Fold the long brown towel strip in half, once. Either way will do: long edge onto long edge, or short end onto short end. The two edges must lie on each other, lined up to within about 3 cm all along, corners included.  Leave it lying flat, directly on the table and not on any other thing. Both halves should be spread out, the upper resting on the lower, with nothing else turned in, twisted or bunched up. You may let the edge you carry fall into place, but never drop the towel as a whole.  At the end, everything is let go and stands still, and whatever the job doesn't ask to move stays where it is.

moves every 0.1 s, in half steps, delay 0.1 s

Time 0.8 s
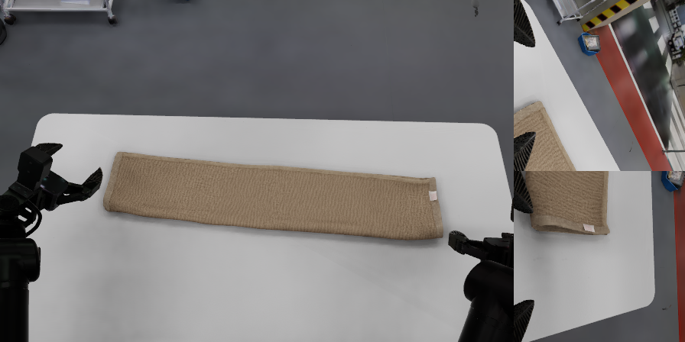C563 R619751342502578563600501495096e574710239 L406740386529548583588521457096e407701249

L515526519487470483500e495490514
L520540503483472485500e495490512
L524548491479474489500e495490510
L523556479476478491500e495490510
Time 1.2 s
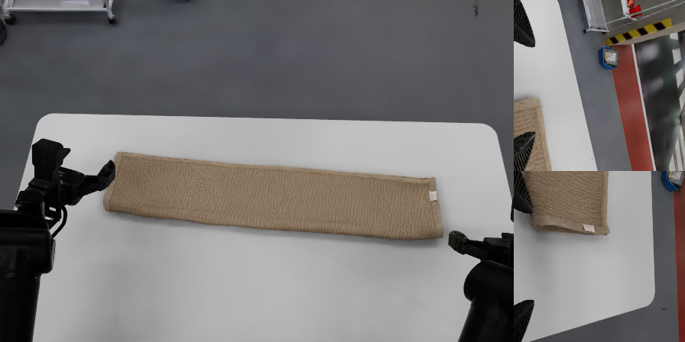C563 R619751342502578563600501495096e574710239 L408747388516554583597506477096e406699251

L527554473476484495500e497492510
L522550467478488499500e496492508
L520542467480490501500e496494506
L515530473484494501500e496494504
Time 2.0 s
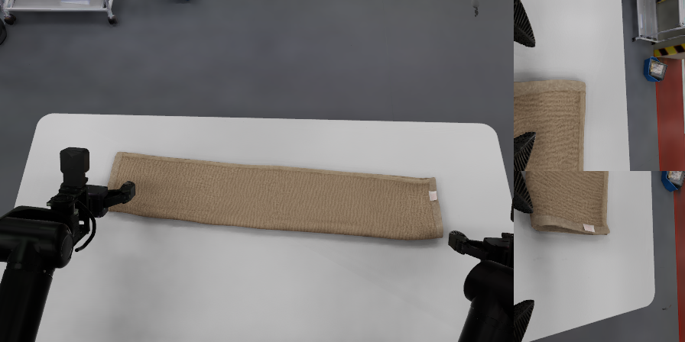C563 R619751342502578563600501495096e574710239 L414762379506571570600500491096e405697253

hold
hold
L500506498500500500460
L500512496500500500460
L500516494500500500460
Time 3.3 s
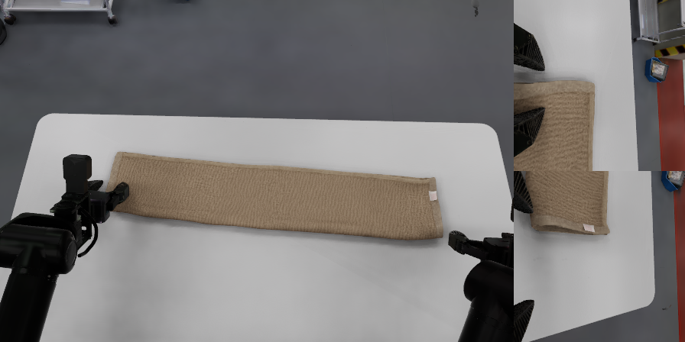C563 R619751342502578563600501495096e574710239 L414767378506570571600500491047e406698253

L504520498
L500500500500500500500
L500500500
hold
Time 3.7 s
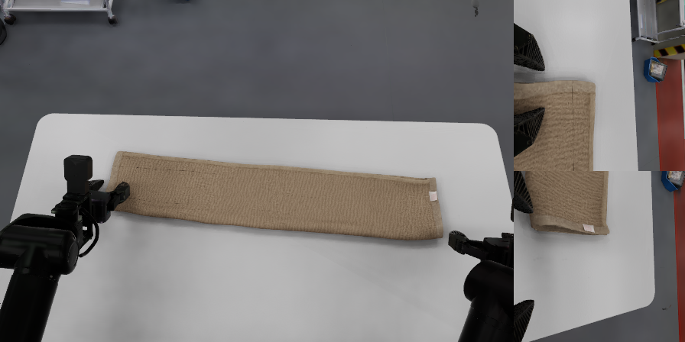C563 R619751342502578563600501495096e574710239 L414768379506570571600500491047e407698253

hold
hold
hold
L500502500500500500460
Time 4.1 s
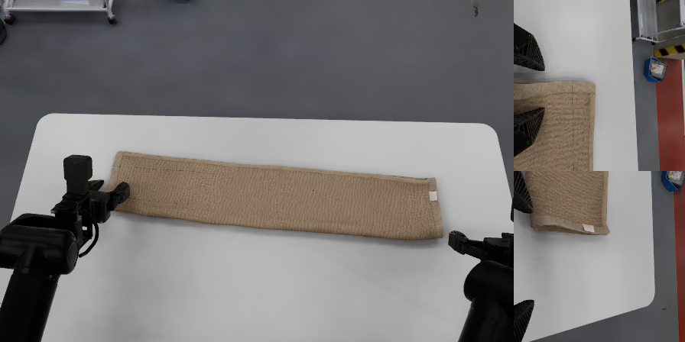C563 R619751342502578563600501495096e574710239 L414768379506570571600500491047e407698253

L500502500500500500460
L498504498500500500462
L502508494498500500480
L502508492498500500492
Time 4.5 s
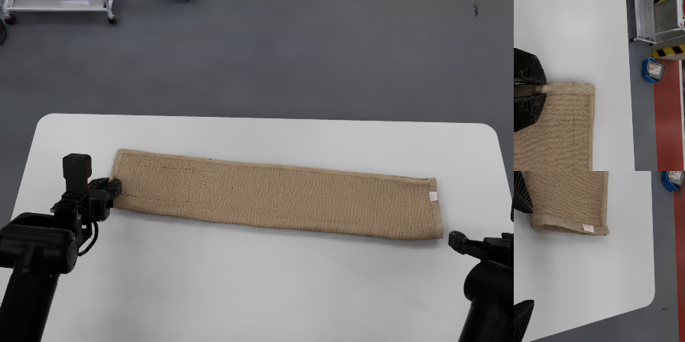C563 R619751342502578563600501495096e574710239 L413767380506569572600500491009e407698253

L502508494498500500492
L502508494498500500492
L496488492
L488470491
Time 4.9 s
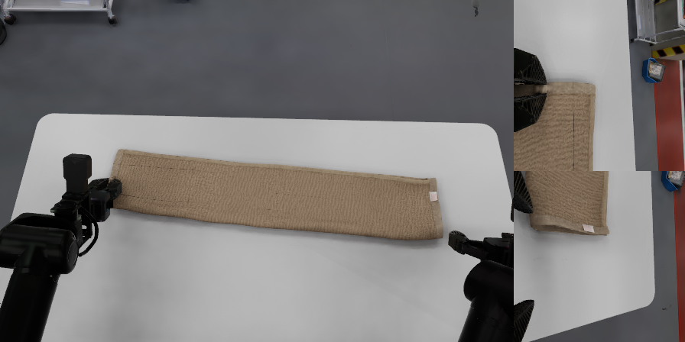C563 R619751342502578563600501495096e574710239 L414767379506570571600501491009e406698253

L470438494
L458410500
L448386503
L446378501
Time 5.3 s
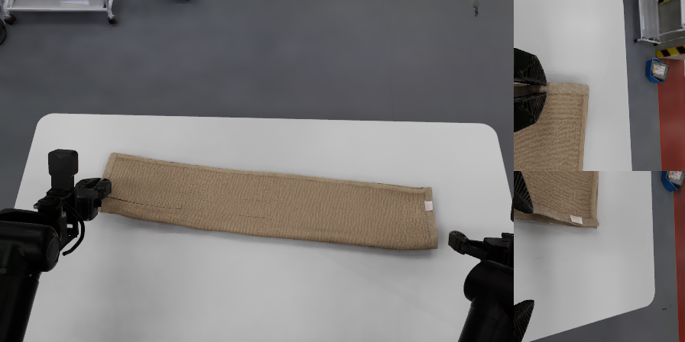C563 R619751342502578563600501495096e574710239 L409757376507572569600500491009e401695251

L442374499
L440372501
L438370501
L438370501
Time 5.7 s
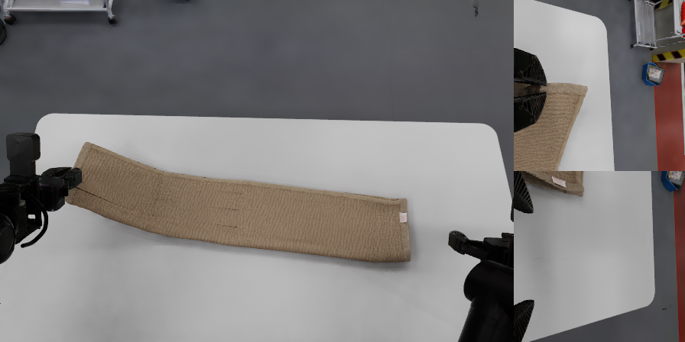C563 R619751342502578563600501495096e574710239 L399737372506572569600500491009e392688250

L438372499
L436374497504500500492
L444390499
L448404503506498502492
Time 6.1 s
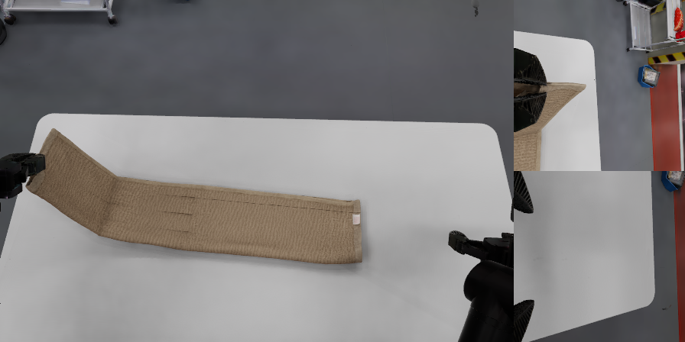C563 R619751342502578563600501495096e574710239 L387716370507572569600499490009e386678251

L474444503
L488470507e488480497
L500486506e492488496
L494486506
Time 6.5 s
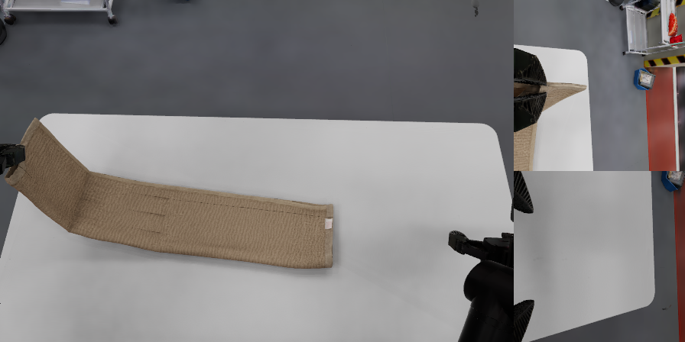C563 R619751342502578563600501495096e574710239 L383709369507572569600499491009e383673251

L496484508
L496482508
L498488506
L498494502
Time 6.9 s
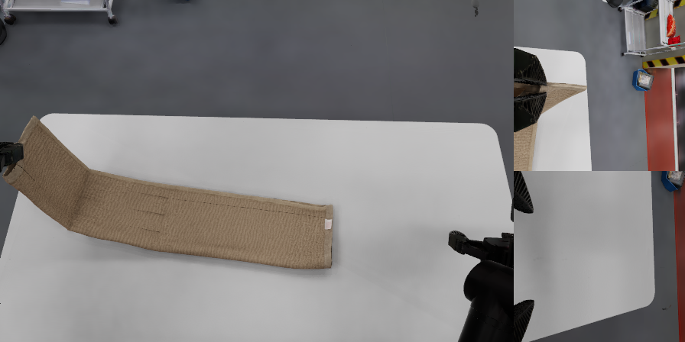C563 R619751342502578563600501495096e574710239 L383708370507571570600500491009e382672251

L500496500
hold
hold
hold
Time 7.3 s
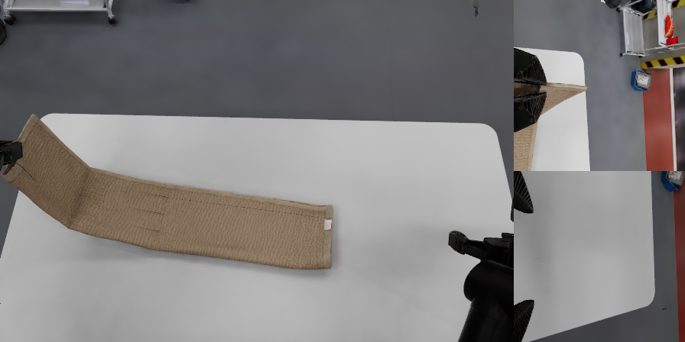C563 R619751342502578563600501495096e574710239 L383707370506571570600500491009e382672251

hold
L516474499
L532446498500500496492
L560406503504500492492
L572390500504500492492e514468547
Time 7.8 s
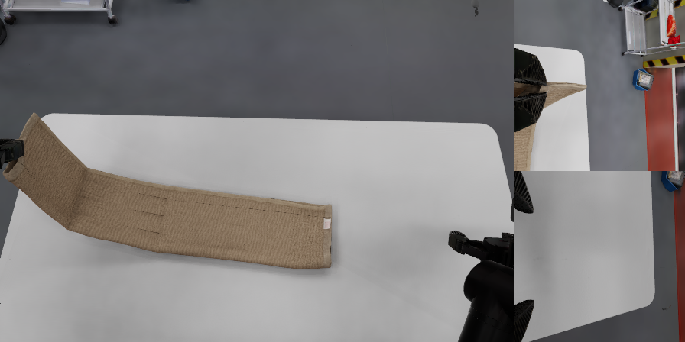C563 R619751342502578563600501495096e574710239 L386701369506572569600499492009e383671254

L594384503503502490492e502446538
L588396496501502490492
L602408493499502490492
L612416496499502490492
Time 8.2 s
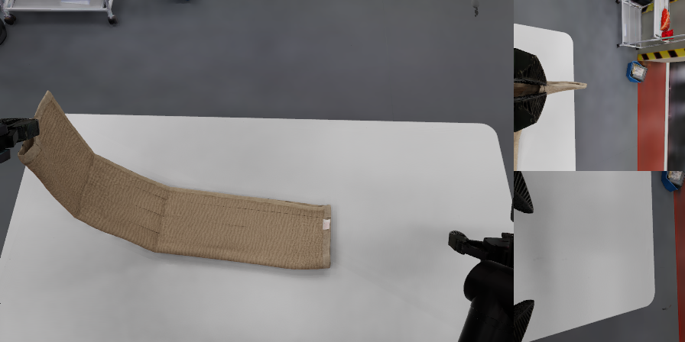C563 R619751342502578563600501495096e574710239 L403681368510571570599493492009e385664261

L624434496499502490492e497454514
L624444492500502492492e492456508
L617462486498502498492
L628470487498502496492
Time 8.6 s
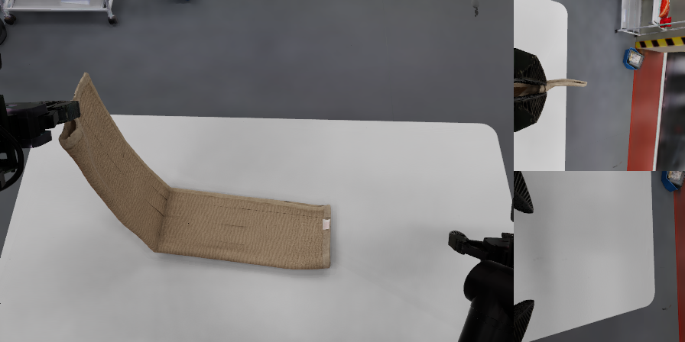C563 R619751342502578563600501495096e574710239 L427667367515570570599486493009e387657266

L636482489500504492492
L638492487502504492492e523492525
L638508487500504492492e523494523
L631518485500504496492
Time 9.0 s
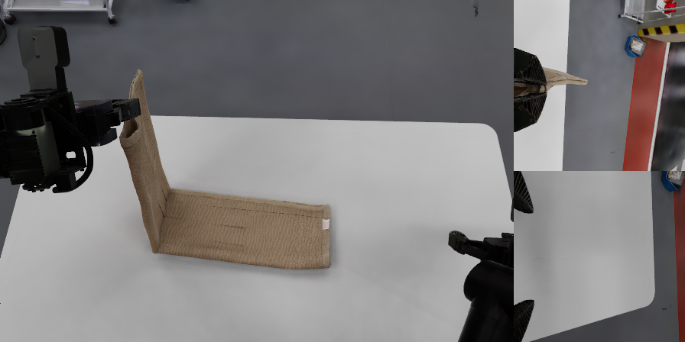C563 R619751342502578563600501495096e574710239 L453664365519569569598480493009e393658272

L631532485500502494492
L633544485500502492492
L627562483498504492492e541520524
L621568484498504492492e537516520
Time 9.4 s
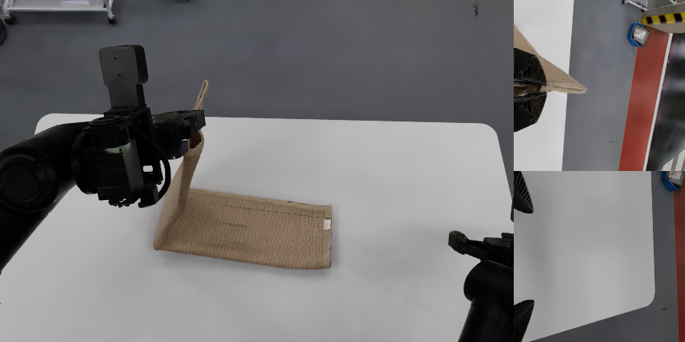C563 R619751342502578563600501495096e574710239 L481672362524568569596473492009e403663278

L607576487500502496492
L609584484498502494492
L603600483496502492492
L595606485498504492492
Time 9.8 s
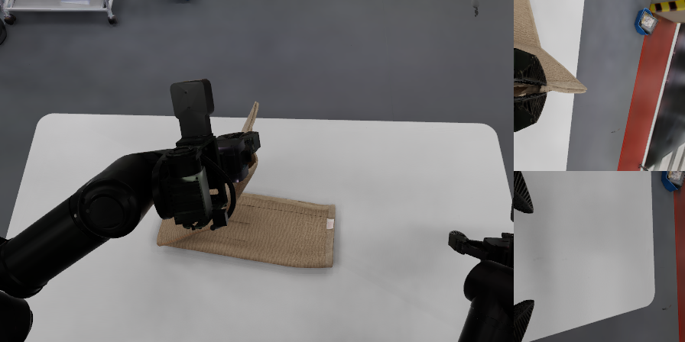C563 R619751342502578563600501495096e574710239 L499685361527567570595470492009e410669280

L583614486498502494492e542550494
L577618486496502494492e542550490
L575618486496502494492
L571620486498500492492
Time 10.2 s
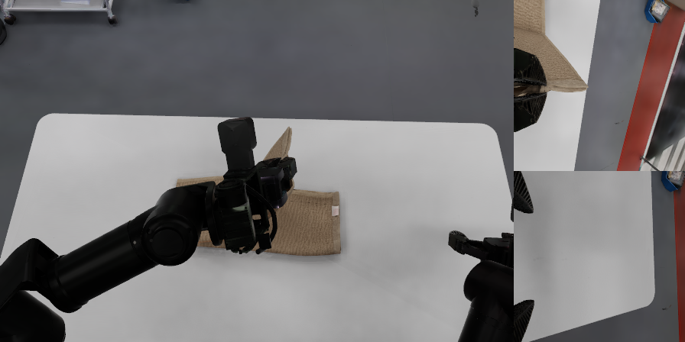C563 R619751342502578563600501495096e574710239 L515706359531565569593465492009e419680279

L575620484498500492492
L575622484496502494492
L577618484496502494492
L569622486498500494492
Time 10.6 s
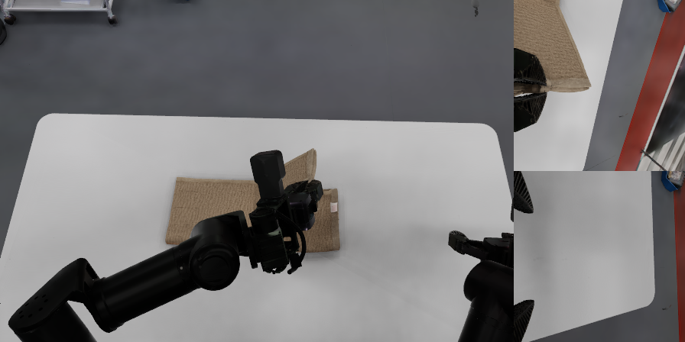C563 R619751342502578563600501495096e574710239 L530728358535564569591459492009e430690275

L561614485498500494492
L551608485496500496492
L538586490498500496492
L532572492
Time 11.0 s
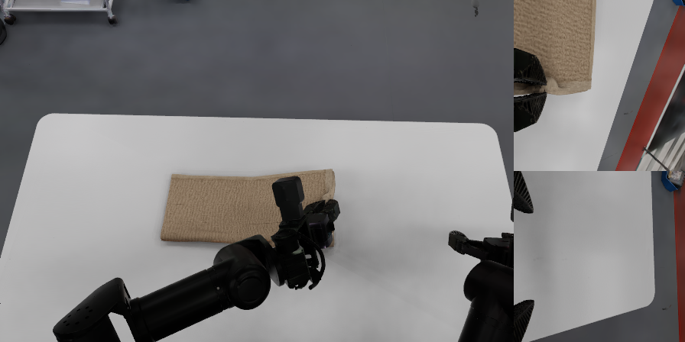C563 R619751342502578563600501495096e574710239 L541749357538563568589455492009e441696271

L520552495500502498492
L516534493
L506516496
L506506496
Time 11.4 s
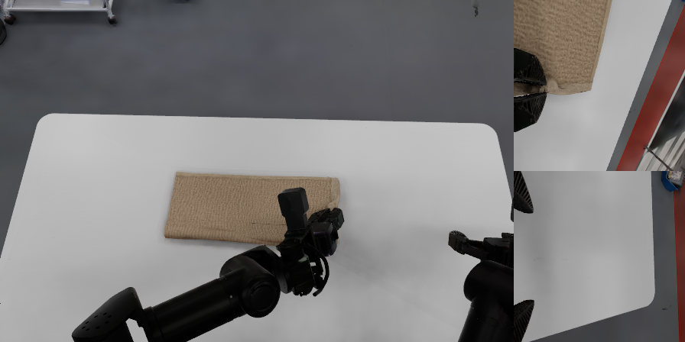C563 R619751342502578563600501495096e574710239 L544758356539562568588454492009e446698269

L504502498
L504502498
L504500498
L504500498
L504500498
L504500498
hold
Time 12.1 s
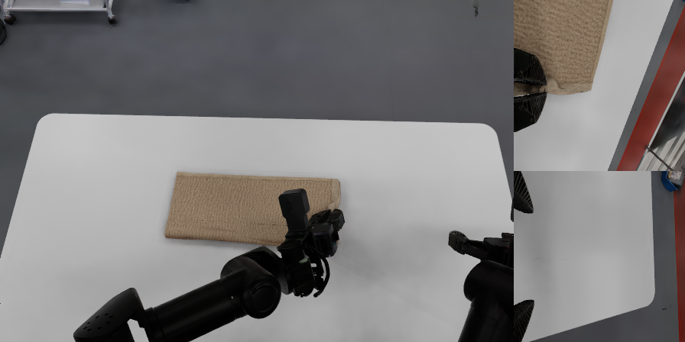C563 R619751342502578563600501495096e574710239 L545758356539562568588454492009e447698269

hold
hold
hold
L500500500498500500540
L500498500498500500540
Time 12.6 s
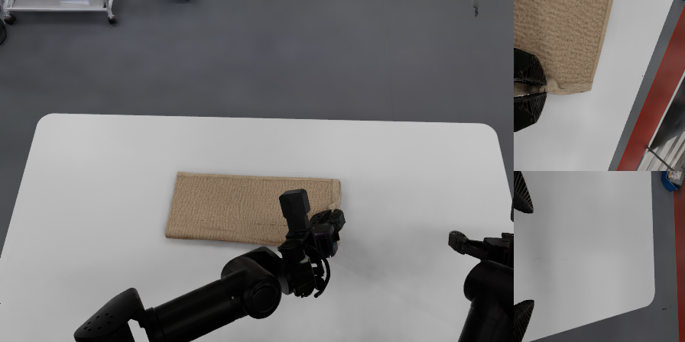C563 R619751342502578563600501495096e574710239 L545758356539562568588454492011e447698269

L498488500500498502540
L496478502500498502528
L486452499502500508516
L470436496503500514508
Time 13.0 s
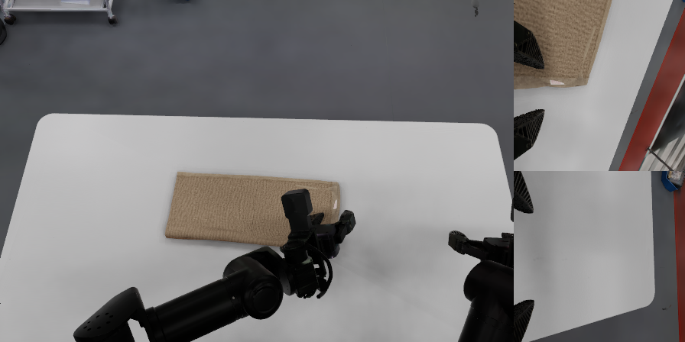C563 R619751342502578563600501495096e574710239 L544755354536564567590457493057e444697270

L447420485503500516500
L425420474503500520500e425470522
L408430469503502522500e415470516
L404440463503502524500
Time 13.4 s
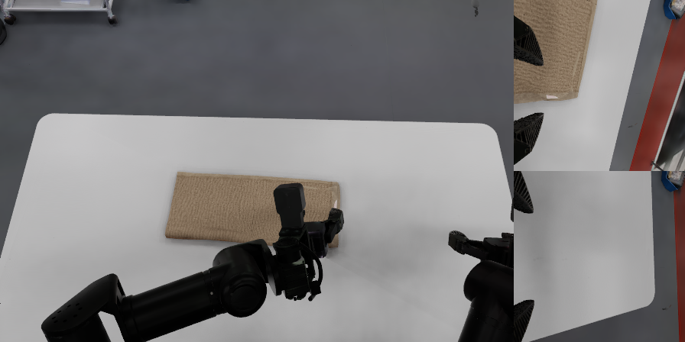C563 R619751342502578563600501495096e574710239 L532742350528568568595468493059e434694272

L398452461503500522500
L398454461503502522500
L410466467503502520500
L429472476503500514500
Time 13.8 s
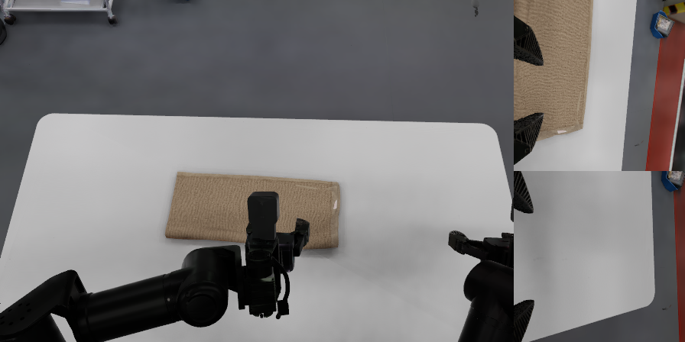C563 R619751342502578563600501495096e574710239 L512734342517570569598484492059e420689272

L461486486500500508500
L486492497
L498494502
L496496502
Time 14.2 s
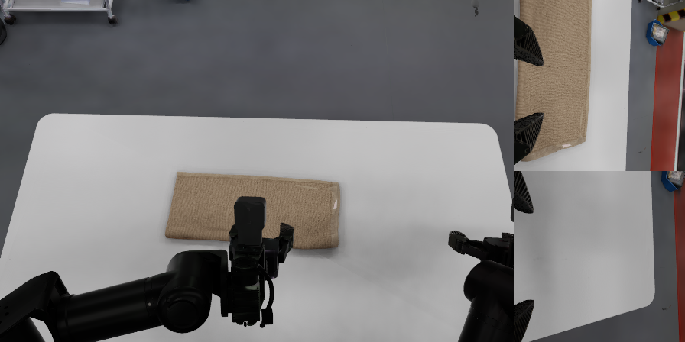C563 R619751342502578563600501495096e574710239 L506732339514571569599489491059e414687271

L496496502
L496498502
hold
hold
hold
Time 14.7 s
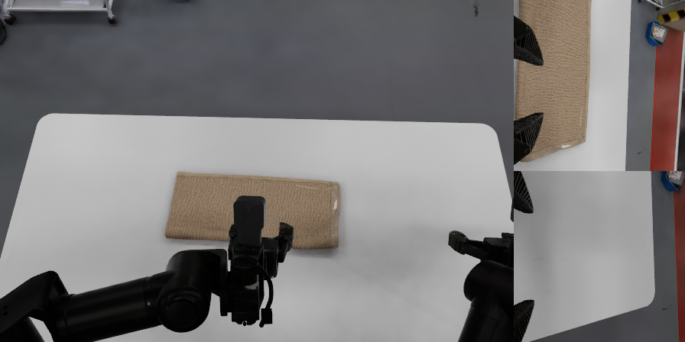C563 R619751342502578563600501495096e574710239 L505731339514571569599489491059e414687271

hold
hold
hold
hold
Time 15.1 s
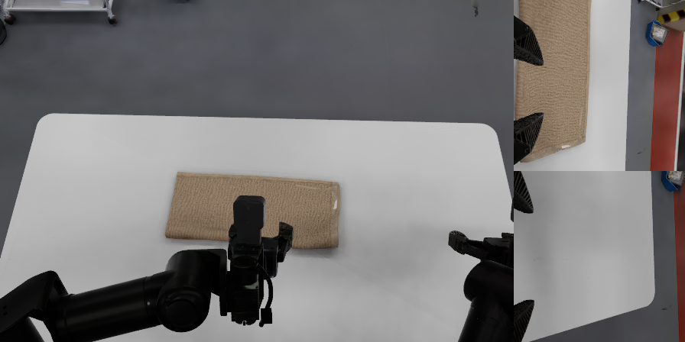C563 R619751342502578563600501495096e574710239 L505731339514571569599489491059e414687271

hold
hold
hold
hold
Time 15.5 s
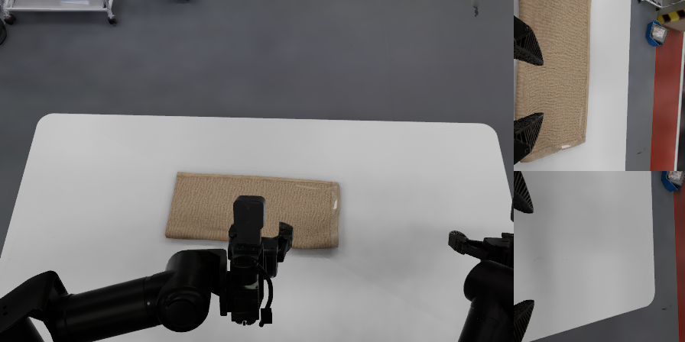C563 R619751342502578563600501495096e574710239 L505731339514571569599489491059e414687271

hold
hold
hold
hold
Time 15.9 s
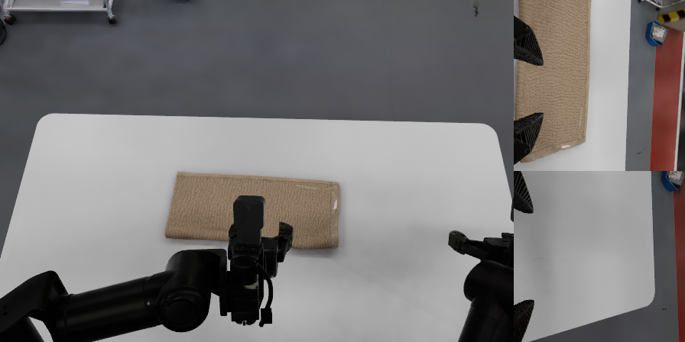C563 R619751342502578563600501495096e574710239 L505731339514571569599489491059e414687271

done
